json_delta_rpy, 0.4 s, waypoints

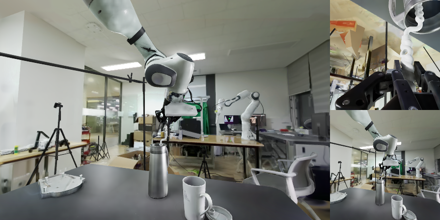R 709 -21 328, 51 46 -73, -68 74 -1, 22. Camera 88 -305 353, 90 42 8, 42 -91 0

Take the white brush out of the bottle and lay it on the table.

{"arm": {"position": {"x": -4.2, "y": 9.1, "z": 120.0}, "rotation": {"roll": 1.6, "pitch": -0.9, "yaw": -0.1}, "grip": 0.00}}
